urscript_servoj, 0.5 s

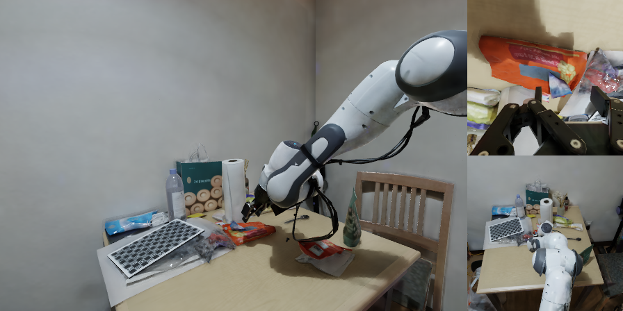R joints -21 47 18 -95 -17 174 -2, 805 -50 111, 55 7 -83, -12 99 0, 67. Camera 170 464 474, 81 -57 -15, -58 -81 -5
servoj([-0.3724, 0.8171, 0.3172, -1.6666, -0.2894, 3.0302, -0.0382])
rq_move(63)

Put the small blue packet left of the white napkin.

servoj([-0.2990, 1.0934, 0.3357, -1.2512, -0.2948, 2.9375, -0.0958])
rq_move(64)
